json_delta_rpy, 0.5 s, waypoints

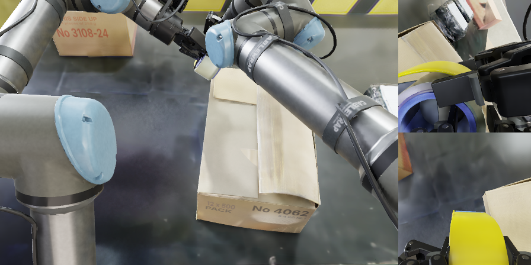R 693 -86 307, 34 26 -90, -29 -88 -37, 56. L 649 -67 309, -32 -85 -43, -57 -19 80, 36. Camera 3 0 855, 59 -4 -80, -2 -100 3

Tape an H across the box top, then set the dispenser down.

{"right": {"position": {"x": 0.0, "y": -0.1, "z": 0.2}, "rotation": {"roll": -0.1, "pitch": 0.0, "yaw": 0.0}, "grip": 0.18}, "left": {"position": {"x": 10.2, "y": 29.1, "z": 15.1}, "rotation": {"roll": 0.1, "pitch": 0.0, "yaw": 0.0}}}
